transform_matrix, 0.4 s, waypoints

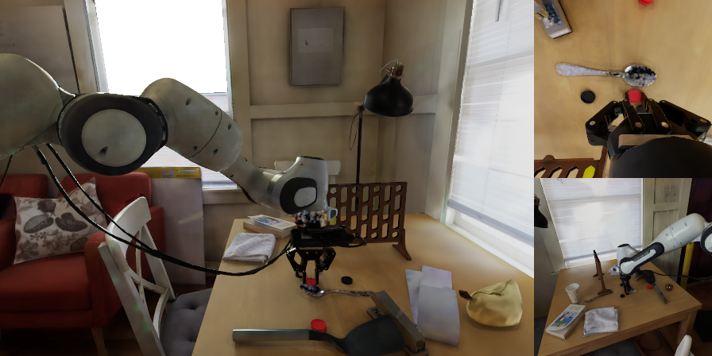R 754 -121 12, 0 0 -100, -71 71 0, 31. Camera 187 -515 458, 70 68 -22, 69 -72 -3
matrix: -0.708 -0.706 0.002 0.754 -0.706 0.708 -0.003 -0.121 0.001 -0.003 -1.000 0.012; gripper: 0.031

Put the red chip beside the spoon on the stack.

matrix: -0.706 -0.708 -0.007 0.732 -0.708 0.706 -0.003 -0.139 0.007 0.003 -1.000 0.071; gripper: 0.022
